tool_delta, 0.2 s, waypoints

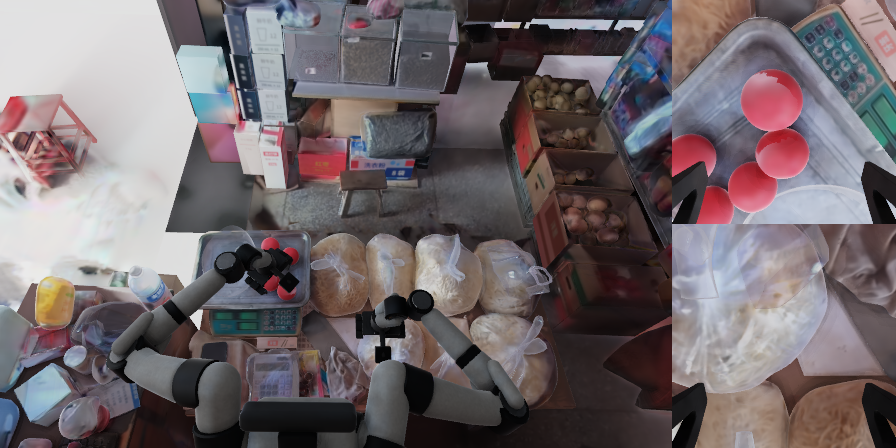R 144 1170 428, 2 100 2, -100 2 0, 89. L -162 1110 570, 16 99 4, -62 13 -77, 89. Camera 1345, 1 82 57, 100 -2 0

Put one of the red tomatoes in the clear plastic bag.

L497472488501498480500
